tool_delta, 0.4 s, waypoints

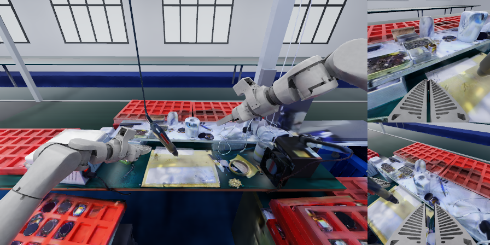R 161 323 547, -40 71 58, 82 0 57, 19. L -177 495 579, 41 56 72, 86 3 -51, 4. Base. Camera 539, 0 51 86, 100 0 0

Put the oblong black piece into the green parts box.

R500500500500500500501 L502502499499500500496
